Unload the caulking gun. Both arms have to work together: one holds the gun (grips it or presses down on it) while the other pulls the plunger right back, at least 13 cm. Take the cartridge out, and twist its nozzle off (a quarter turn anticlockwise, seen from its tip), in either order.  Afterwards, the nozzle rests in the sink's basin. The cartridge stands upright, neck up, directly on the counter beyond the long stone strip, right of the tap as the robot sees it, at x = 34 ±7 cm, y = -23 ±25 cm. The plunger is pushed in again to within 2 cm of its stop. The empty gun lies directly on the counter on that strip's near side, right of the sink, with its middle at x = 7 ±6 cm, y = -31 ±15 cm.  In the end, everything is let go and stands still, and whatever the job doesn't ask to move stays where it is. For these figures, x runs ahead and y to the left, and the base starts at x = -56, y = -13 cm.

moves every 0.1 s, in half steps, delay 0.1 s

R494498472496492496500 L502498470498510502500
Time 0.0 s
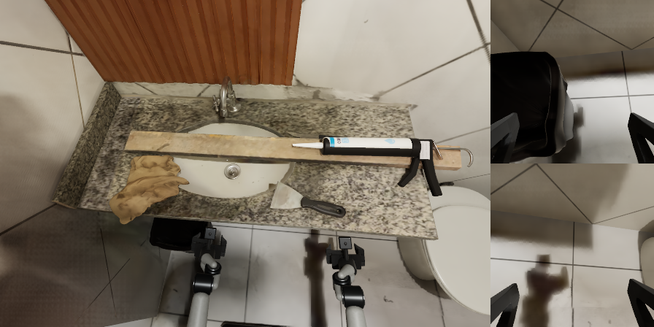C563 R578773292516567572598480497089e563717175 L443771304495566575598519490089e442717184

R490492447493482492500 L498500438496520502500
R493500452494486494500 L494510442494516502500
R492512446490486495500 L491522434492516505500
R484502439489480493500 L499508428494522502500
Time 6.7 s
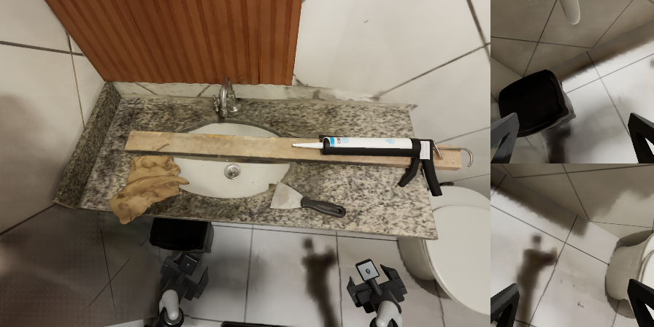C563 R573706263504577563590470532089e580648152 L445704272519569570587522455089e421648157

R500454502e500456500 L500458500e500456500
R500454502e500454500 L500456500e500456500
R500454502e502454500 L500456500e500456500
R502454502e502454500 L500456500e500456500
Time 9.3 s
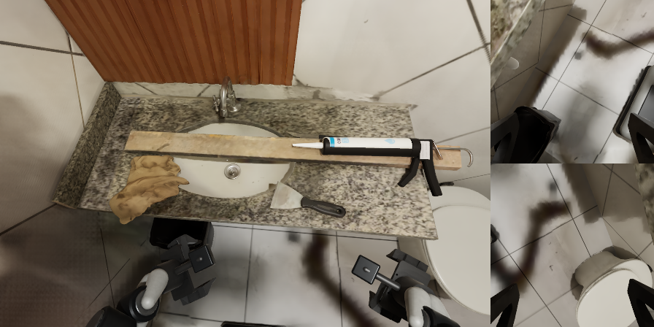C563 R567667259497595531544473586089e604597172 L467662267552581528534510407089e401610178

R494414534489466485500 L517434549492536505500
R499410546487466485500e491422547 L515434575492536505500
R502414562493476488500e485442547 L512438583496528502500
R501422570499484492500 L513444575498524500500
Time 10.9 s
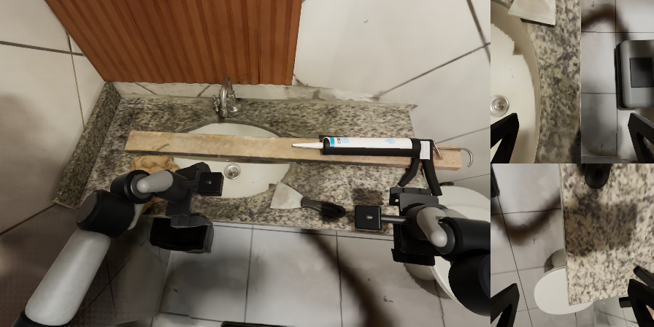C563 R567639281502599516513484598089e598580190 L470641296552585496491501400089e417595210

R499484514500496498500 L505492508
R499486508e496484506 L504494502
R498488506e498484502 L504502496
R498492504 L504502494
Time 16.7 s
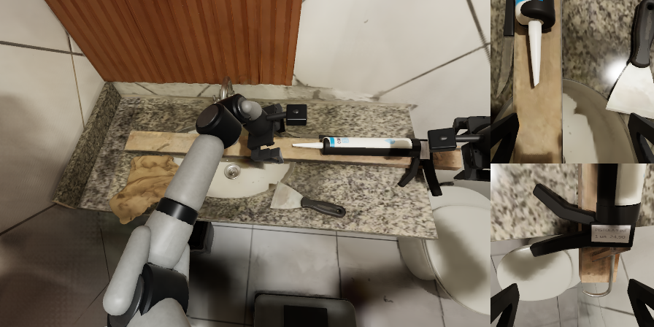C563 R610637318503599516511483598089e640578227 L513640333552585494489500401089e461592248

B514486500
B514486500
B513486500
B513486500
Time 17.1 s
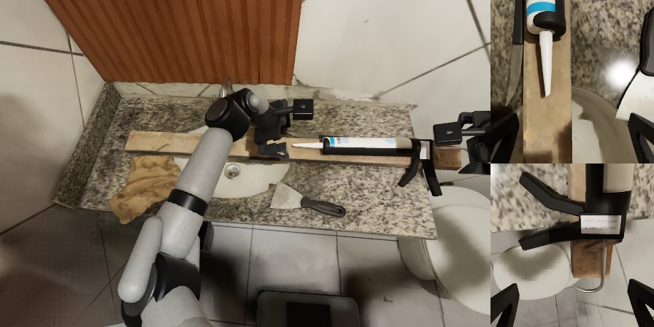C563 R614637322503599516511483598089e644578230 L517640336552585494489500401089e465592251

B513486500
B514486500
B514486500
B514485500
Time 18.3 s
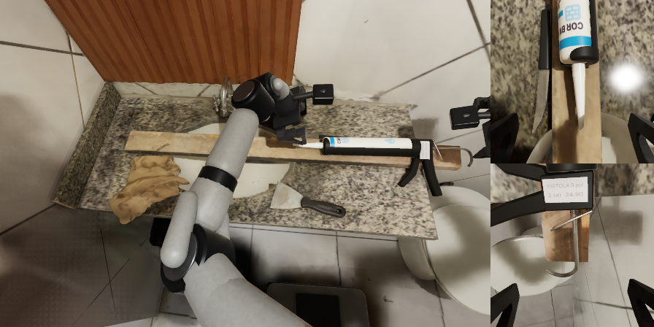C563 R626637331503599516511483598089e655578240 L529640346552585494489500401089e476592261

B510490500
B507493500
B503496500
hold
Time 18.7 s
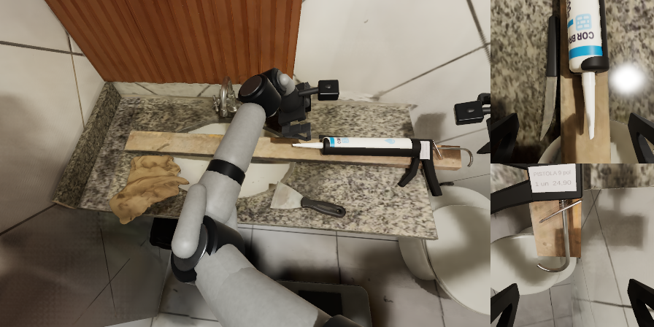C563 R628637333503599516511483598089e658578242 L531640348552585494489500401089e479592263

hold
hold
hold
R502524500500498500465 L512514493487496491483
R506552500500496502465 L523532484475494482483
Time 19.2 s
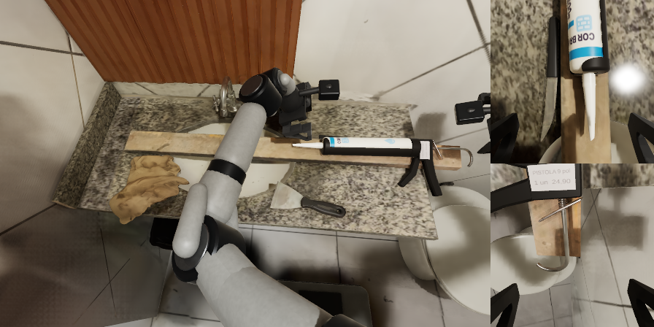C563 R628637334503598518510482598076e658580242 L532641347553584492489498401080e480593263

R508574495498496502478 L531546480470492478493
R508578493 L531548482473490482500e525512512
R502550496 L521528489481494487500e517496511
R498536498 L520520495492498495500
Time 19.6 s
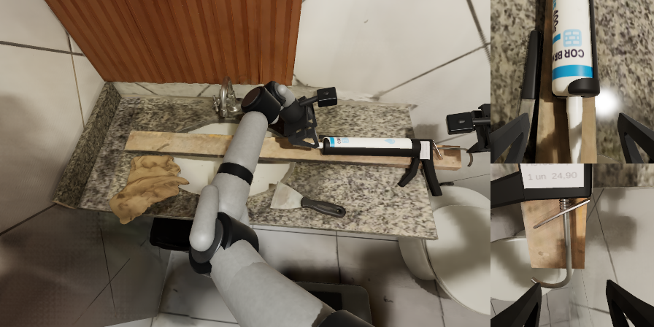C563 R629649334501599517509483598053e658584242 L538651342564574478492478403072e484597265

R500532500 L522510502
R500534500 L522516499500498498500
R500532496 L516520495
R500524496 L512518495e504490504
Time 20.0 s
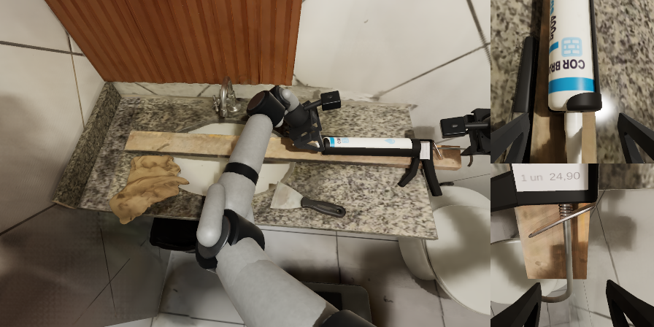C563 R629653335501598518509482598053e657586243 L541653342565573478491479403072e486597266

R500522496 L510514499e504484506
R500522496 L506508504
R498524496 L505500508
R500524496 L510504503
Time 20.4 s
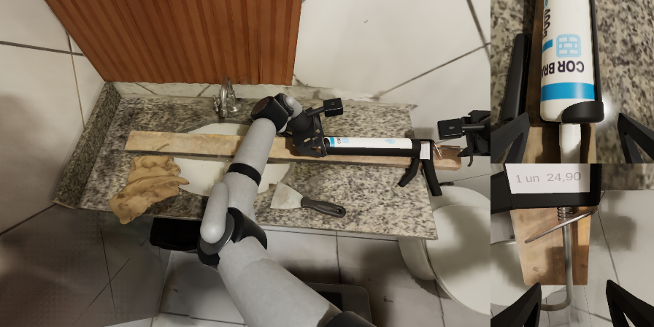C563 R630655336501598518509482598053e656588243 L543656341565573478492478403072e487597267

R500524496 L512508501
R500518494 L510506499
R500514494 L504504500
R500510494 L498504500e500490502
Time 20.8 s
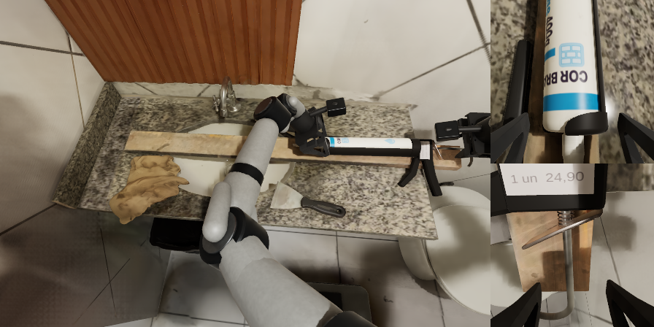C563 R630657336501598517509483598053e656589243 L545657341565572478492478403072e487597267

R500510494 Le500490502
R500510494 L496500504
R500510494 L495494508
R500508494 L494496506
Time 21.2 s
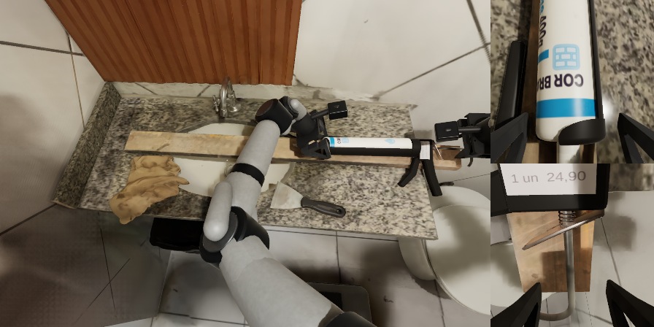C563 R630658335501599517509483598053e656589243 L546658340566572477491478403072e488596267

R500504498 L498498504
hold
hold
hold
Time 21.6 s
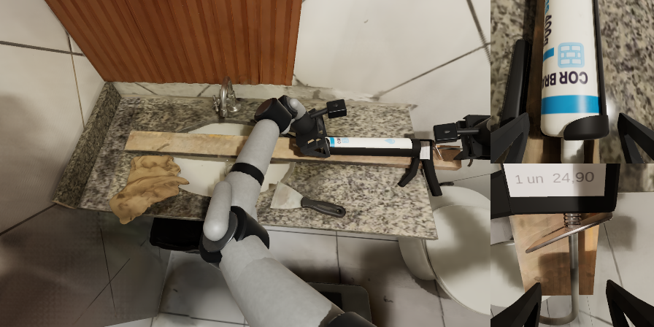C563 R629658335501599517509483598053e656589243 L545658341566572478492478403072e488596267

hold
R502498500500498500460 L498502500498500500460
R502498500500498500460 L494504502498498500460
R502498500500500500460 L498502500498500500460
R502498500500500500480 L500500500498500500460
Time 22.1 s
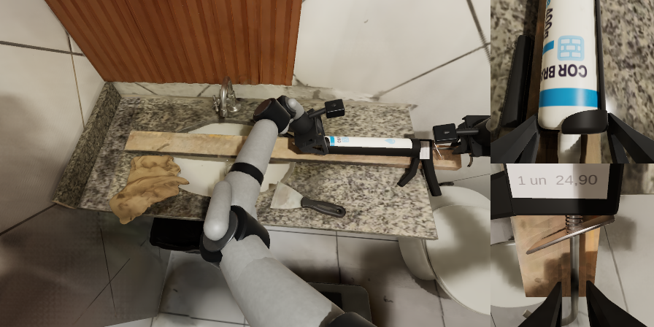C563 R629659335501599517508483598006e656589243 L544658341566572478493478403053e488596267

R502496498500500500494 L500500500498500500460
R500496498500500500494 L500500498500500500460
R500498498500500500495 L498500498
hold
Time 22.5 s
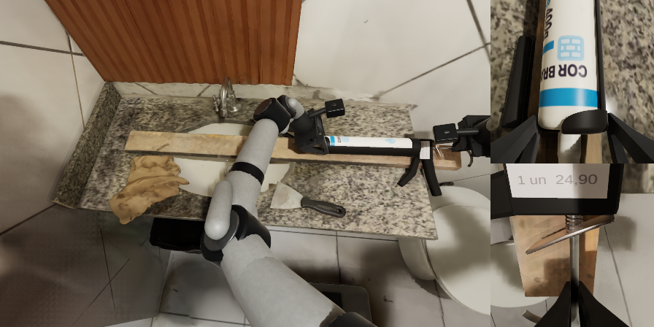C563 R629659335501599517508483598006e656589243 L545658341566572478493477403053e488596267

L502496500
L502496500
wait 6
R530498498
R560498496
R558498496
R564498498
R570498497
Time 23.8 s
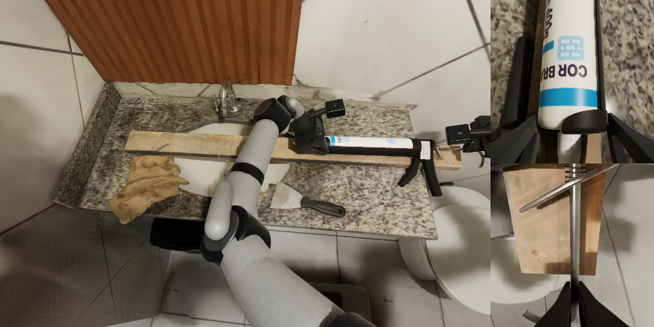C563 R638659334501599517507483598006e658588240 L545658341566572478493478403053e488596267

R562498498
R562498498
R566498496
R562498496
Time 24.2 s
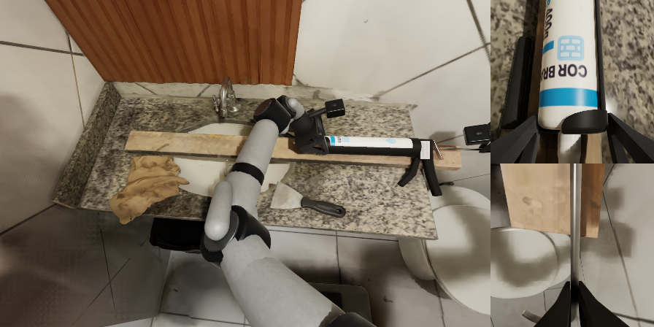C563 R648659334501599517507483598006e660586238 L545658341566572478493478403053e488596267

R556498498
R548498499
R548498497
R540498497
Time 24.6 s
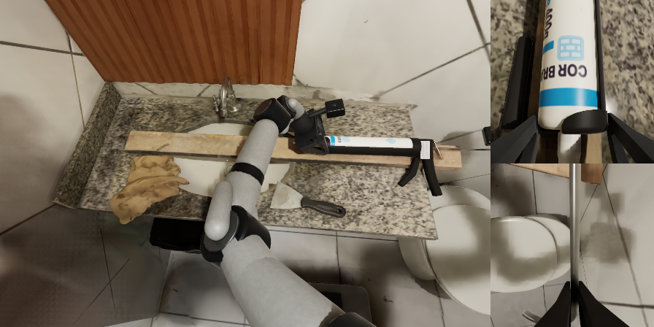C563 R659659333501599517507483598006e661585236 L545658341566572478493478403053e488596267

R528498500
R524496500
R522498501
R524498500
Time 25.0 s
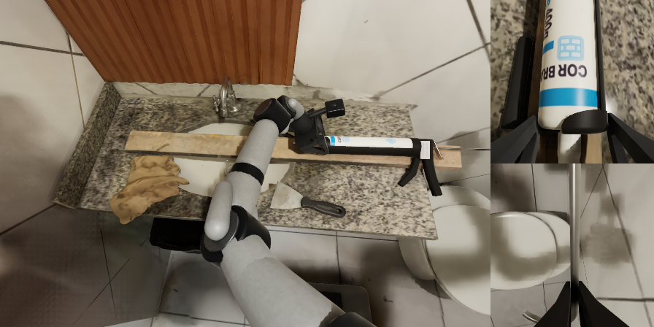C563 R663659333501599517507483598006e662585236 L545658341566572478493478403053e488596267

R522498501
R522498501
R522496501
R518498501
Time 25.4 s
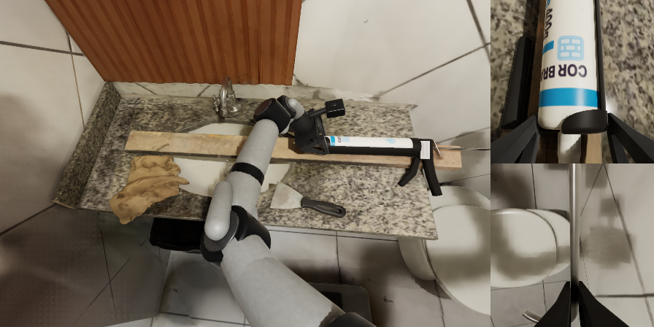C563 R665658332501599517507483598006e662585236 L545658341566572478493478403053e488596267

R512498501
R508496501
R508498501
R508498501
R506496502
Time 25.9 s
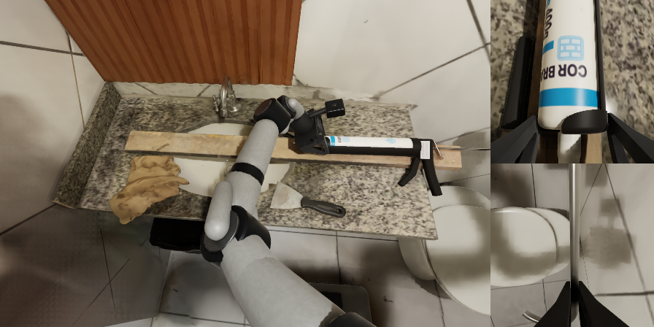C563 R667658332501599517507483598006e662585236 L545658341566572478493478403053e488596267

hold
hold
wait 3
L500498500500500500514
L500498500500500500511
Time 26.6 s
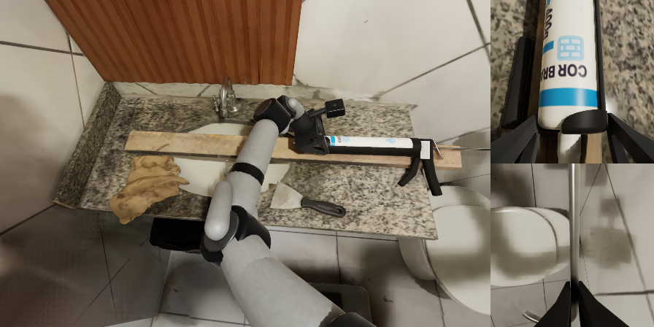C563 R667658332501599517507483598006e662585236 L545658341566572478493478403053e488596267

L500498500500500500510
hold
hold
hold
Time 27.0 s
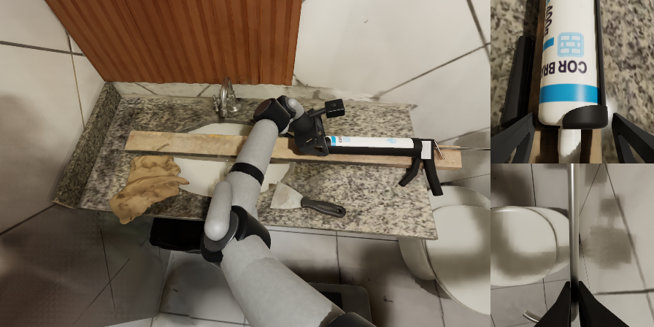C563 R668658332501599517508483598006e662585236 L545658341566572478493478403062e488596267

L494500500510500495500
L488500503517500491500
L484502503519500489500
L482502503517498491500
L486498503519498491500
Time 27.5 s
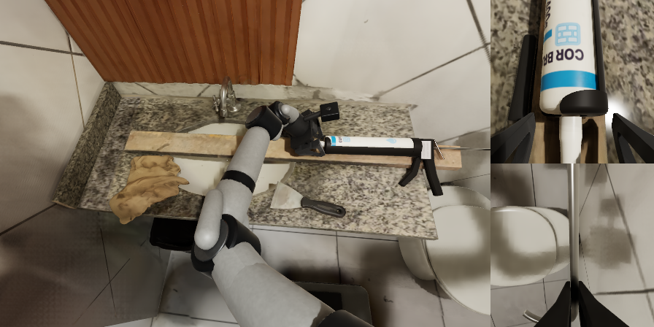C563 R668658332501599517508483598006e662585236 L542658342569571486491488401062e484598264

L486498505521498489500
L490500503514498493500
L496500500
L504494502
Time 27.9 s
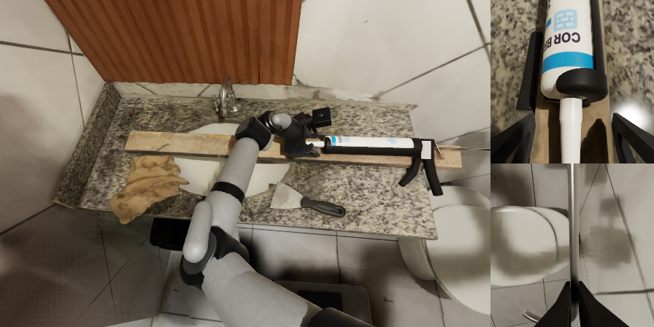C563 R668658332501599517508483598006e662585236 L540659342573568494492499400062e480600260

L504494502
L504494502
L504494502
L504494502
L502494502
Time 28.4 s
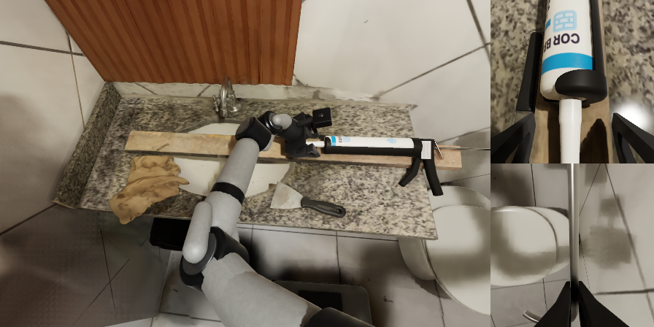C563 R668658332501599517508483598006e662585236 L540659342573568494492500400062e480600260

L500496502
hold
L502498502500500500460
L504498504500500500460
L502498504500500500460
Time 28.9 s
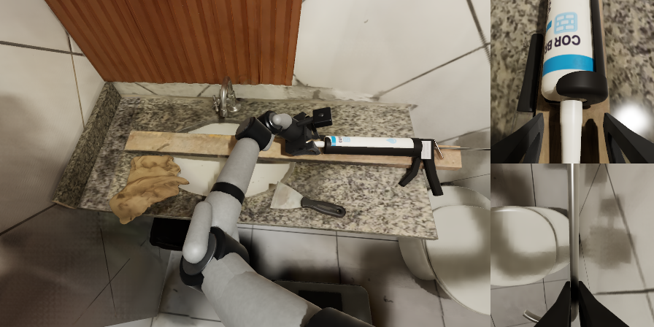C563 R668658332501599517508483598006e662585236 L540659342573568494492500400027e480600260

L500500502500500500473
L498500502500500500485
L498500502500500500485
L498500500500500500485
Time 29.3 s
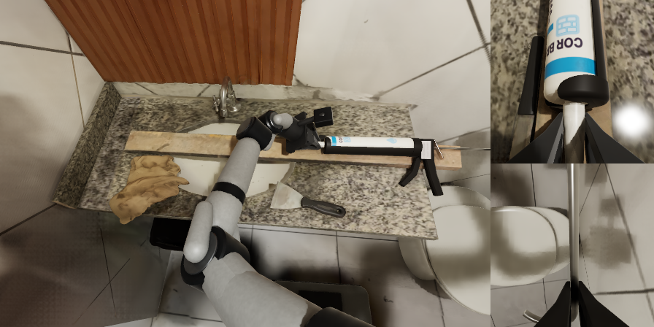C563 R668658332501599517508483598006e662585236 L541659343574568494492500400016e481600261

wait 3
L499492514
L500486528
L504480534
L504474538
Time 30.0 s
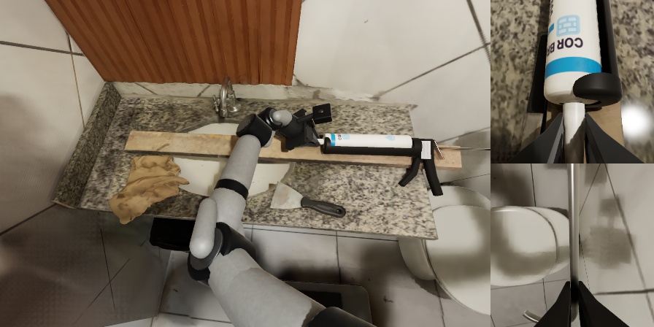C563 R667658332501599517508483598006e662585236 L540658346573568494492499400016e483601263

L504464530
L503456522
L505452512
L503450510
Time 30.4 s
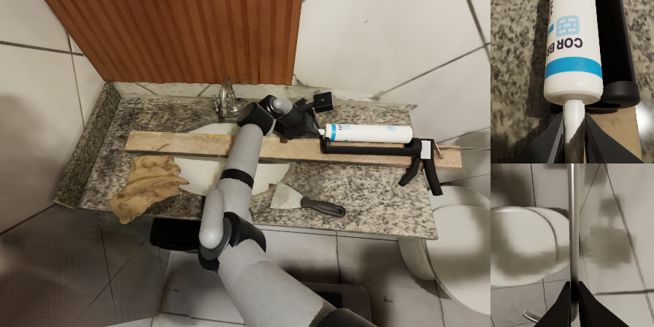C563 R667658332501599517508483598006e662585236 L540653351573568495493500400016e486598266

L506450504
L504448504
R470500502 L498444494504496504490
R440500504 L493442484511492509490
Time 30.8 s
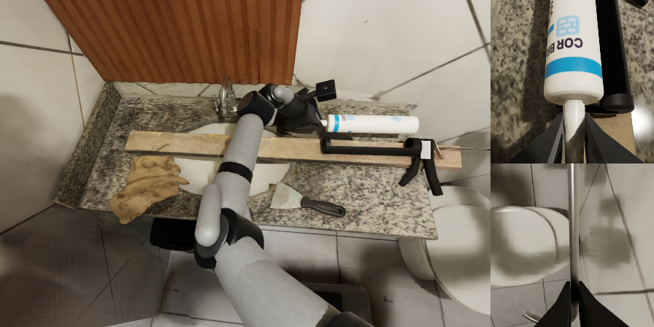C563 R667658332501599517508483598006e662585236 L541645352573568495493501400016e485595266

R448500503 L491462489511494507490
R440498506 L485464489509492507490
R426500507 L485460483511488509490
R434500509 L495464486509494507490
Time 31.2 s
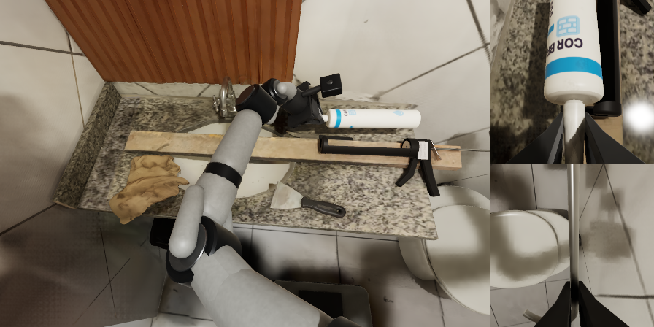C563 R658659332503599517509483598006e662585236 L539637349569573506500508400016e476589261

R430498509 L491460489509492507490
R426496507 L485458485511486509490
R436496506 L493464484508494505490
R432498507 L489464489509492507490
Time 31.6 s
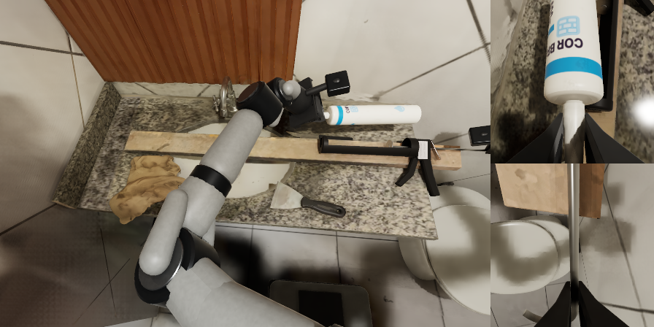C563 R649659333503598517508483598006e660586238 L538630347565575514504514401016e471584257

R432498505 L487462485509490507490
R434498505 L495460486508494505490
R440498504 L493466490508494505490
R450498501 L491472489507492508490
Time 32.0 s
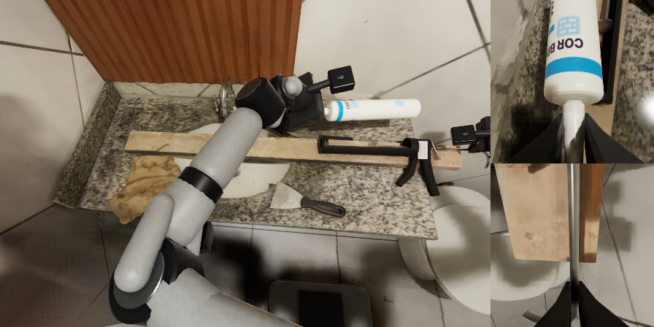C563 R639659334503598517509482598006e658588240 L535624345560577522510521403016e467578253

R450498501 L495470486506494506490
R454498501 L497474490506494504490
R464498501 L497484492504496504490
R468498500 L502492494
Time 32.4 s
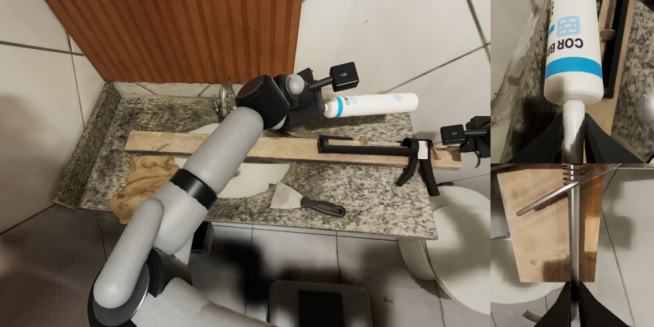C563 R634659335502598517508482598006e657589242 L533619344557578528513525404016e466574250

R470500500 L504496494
R468500500 L504498496
R468500500 L504496496
R468500500 L504498496
